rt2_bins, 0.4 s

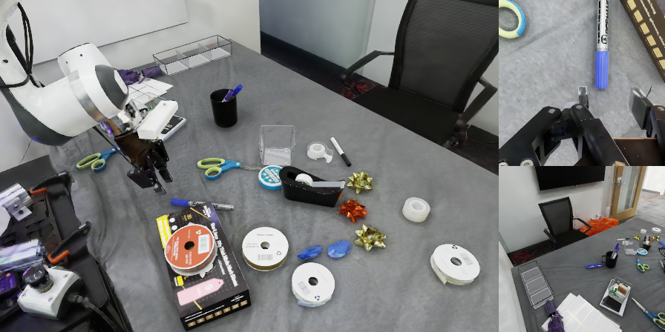R 394 -117 66, 18 -30 -94, -71 -70 9, 45. Camera 264 -724 629, 40 63 -67, 82 -57 -6

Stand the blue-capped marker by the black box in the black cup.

0 133 124 122 128 128 128 125
